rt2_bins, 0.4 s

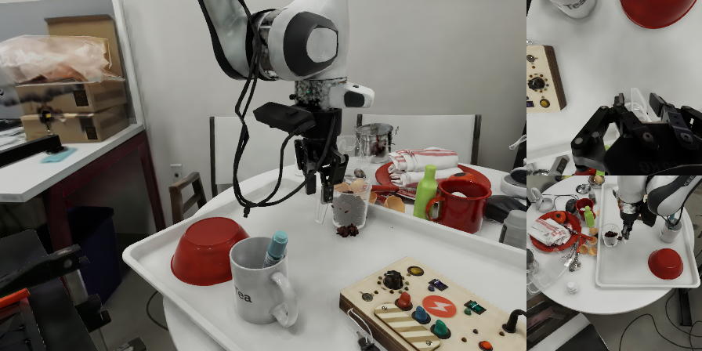R 619 41 97, -4 0 -100, 23 97 -1, 43. Camera 159 -364 396, 58 72 -39, 76 -65 -6

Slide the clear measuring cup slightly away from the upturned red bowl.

0 128 128 125 127 127 128 133
